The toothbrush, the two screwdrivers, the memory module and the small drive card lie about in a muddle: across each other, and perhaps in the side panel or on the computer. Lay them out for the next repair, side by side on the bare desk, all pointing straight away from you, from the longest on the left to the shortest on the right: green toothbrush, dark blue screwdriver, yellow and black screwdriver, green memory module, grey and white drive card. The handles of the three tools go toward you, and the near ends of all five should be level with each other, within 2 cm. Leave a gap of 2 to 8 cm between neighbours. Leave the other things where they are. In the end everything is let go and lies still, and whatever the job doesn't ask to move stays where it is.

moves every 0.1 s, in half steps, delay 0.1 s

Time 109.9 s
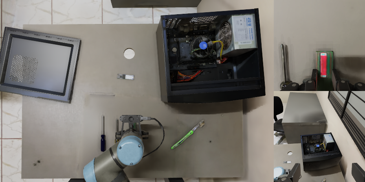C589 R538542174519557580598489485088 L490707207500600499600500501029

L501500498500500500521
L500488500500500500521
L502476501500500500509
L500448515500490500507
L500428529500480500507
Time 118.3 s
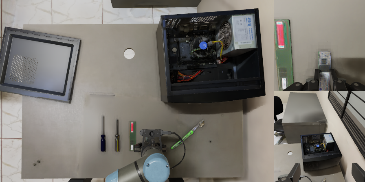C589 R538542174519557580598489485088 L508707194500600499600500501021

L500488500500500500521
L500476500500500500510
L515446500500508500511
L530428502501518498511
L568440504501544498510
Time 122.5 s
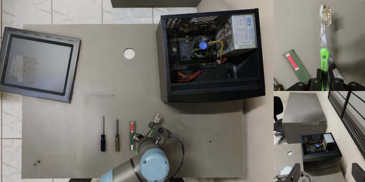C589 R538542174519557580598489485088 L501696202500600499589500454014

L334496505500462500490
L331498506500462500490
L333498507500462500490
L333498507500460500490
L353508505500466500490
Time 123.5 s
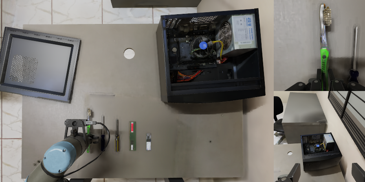C589 R538542174519557580598489485088 L440704204500600499600500501014

L500514500
L500508500
hold
hold
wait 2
L498500499500500500521
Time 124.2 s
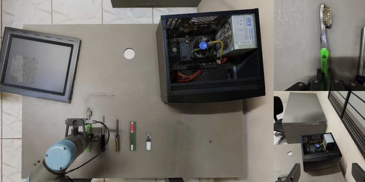C589 R538542174519557580598489485088 L440707204500600499600500502014

L498500499500500500521
L500486500500500500521
L500474500500500500510
L511426496
L521388492
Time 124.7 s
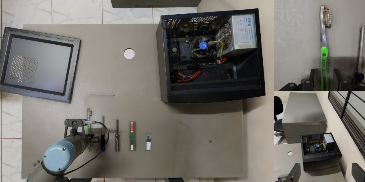C589 R538542174519557580598489485088 L440704204500600499600500502034

L559352476
L584350458
L603352450
L599358450
L570398465
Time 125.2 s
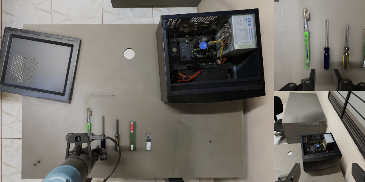C589 R538542174519557580598489485088 L455672196500600499600500502035

L542436479
L514478493
L508490497
hold
hold
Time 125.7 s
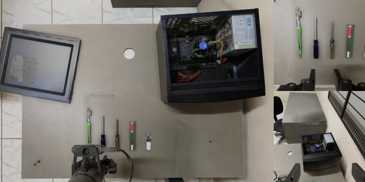C589 R538542174519557580598489485088 L462661193500600499600500502035

hold
hold
hold
hold
hold
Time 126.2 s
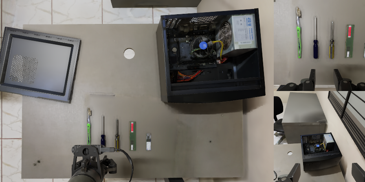C589 R538542174519557580598489485088 L463661192500600499600500502035

hold
hold
hold
hold
hold
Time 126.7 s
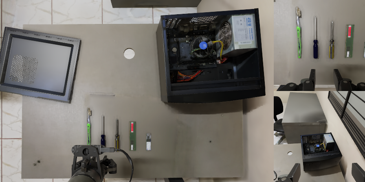C589 R538542174519557580598489485088 L463661192500600499600500502035

done
